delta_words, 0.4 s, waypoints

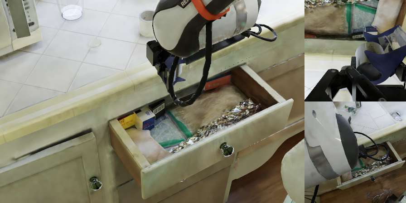R 41 682 762, -14 97 22, -84 0 -54, 62. Camera 757, 0 73 68, 100 0 0

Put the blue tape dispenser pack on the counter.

R left 111 up 15 away 86 tipnear 1 ccw 4 close 40
